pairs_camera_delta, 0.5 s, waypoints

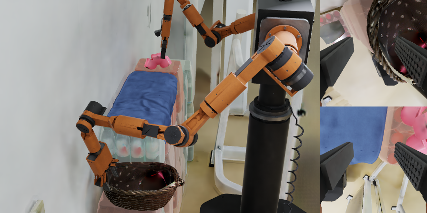R 15 -255 2447, -10 84 53, 7 -52 85, 56. L -178 276 1846, 20 66 73, 45 -72 53, 56. Camera 1264, 0 -88 -47

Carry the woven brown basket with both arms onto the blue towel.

R: position x=+32 y=+116 z=-173 rotation rx=-10.0 ry=+17.4 rz=+13.7 grip=+2 | L: position x=+0 y=-3 z=+1 rotation rx=+0.1 ry=+0.1 rz=+0.2 grip=+2
